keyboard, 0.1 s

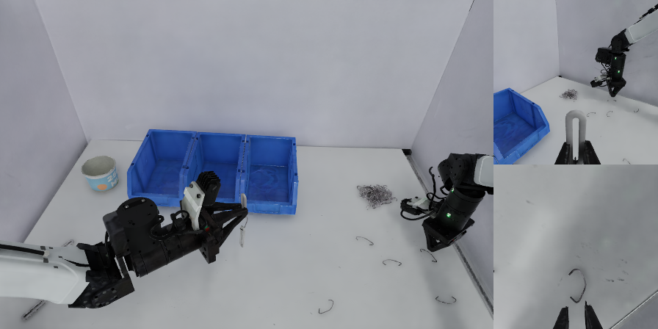R 466 662 484, 1 100 -1, 85 0 53, 15. L -8 448 397, 83 2 55, 55 0 -83, 12. Camera 706, 1 65 76, 100 -2 0

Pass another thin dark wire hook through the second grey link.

R> f1 L> x4
